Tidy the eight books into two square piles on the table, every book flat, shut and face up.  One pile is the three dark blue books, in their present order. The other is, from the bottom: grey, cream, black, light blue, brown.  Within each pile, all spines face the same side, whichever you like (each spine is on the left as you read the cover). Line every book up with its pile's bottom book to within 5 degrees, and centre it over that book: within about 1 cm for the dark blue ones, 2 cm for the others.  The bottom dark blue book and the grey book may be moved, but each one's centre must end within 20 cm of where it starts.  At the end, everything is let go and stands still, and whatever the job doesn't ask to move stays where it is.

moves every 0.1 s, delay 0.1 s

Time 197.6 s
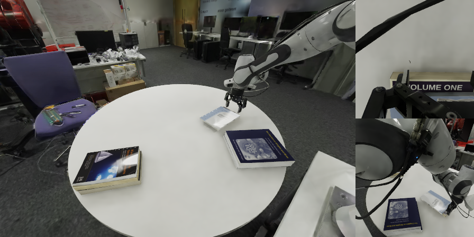C536 R588635452497600497560500420087e627511358

R494524505497499504500
R484525500498498504500
R479515498499498503500
R478506498500498503500
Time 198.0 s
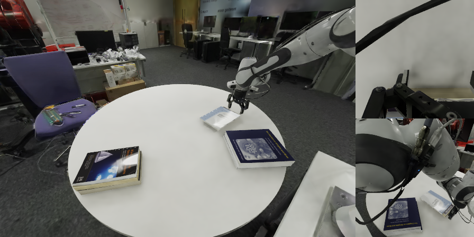C536 R591641453495600494559499419087e629515359

R478499499
R478497498
R479497496
R479498493501499501500
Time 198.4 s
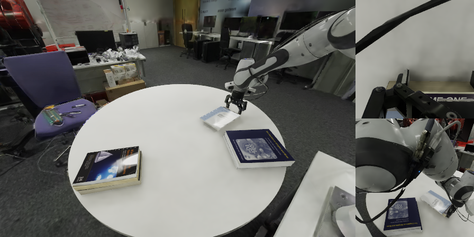C536 R587641452494600494560499420087e628516360

R478498491
R474497488
R471497485
R469498483
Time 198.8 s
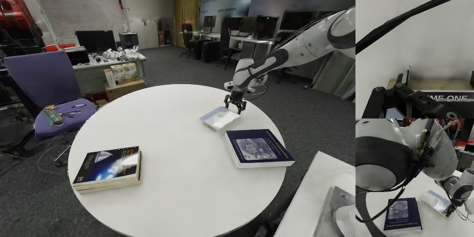C536 R586641451494600494561499421087e627516359

R469498482500499501500
R470498481
R470499480
R470500479
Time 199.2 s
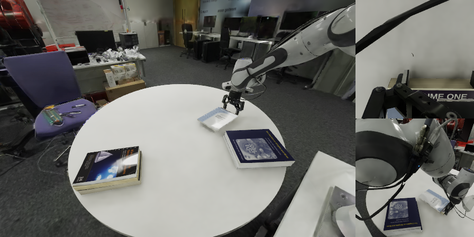C536 R582640450494600495561500421087e626514359

R469500478
R468501477500499501500
R468500477
R469500477
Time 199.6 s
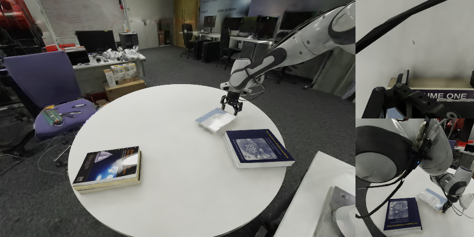C536 R578640447494600495562500421087e625512358

R469500477
R470500477
R471500478
R472500479
